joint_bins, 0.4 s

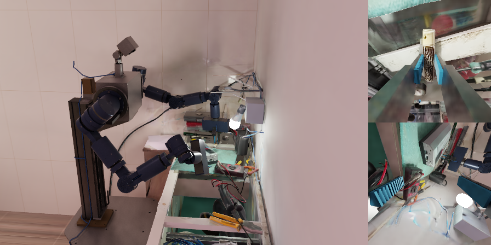R joints 132 -76 76 84 76 -78 23, 490 -227 122, 28 87 -39, -20 46 87, 92. L joints 13 107 85 28 18 -103 -85, 533 200 22, 8 15 -99, -96 27 -3, 18. Camera 526 -1714 845, -10 93 -34, 99 10 0

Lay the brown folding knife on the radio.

128 128 128 128 128 128 128 255 123 129 127 130 128 121 129 0
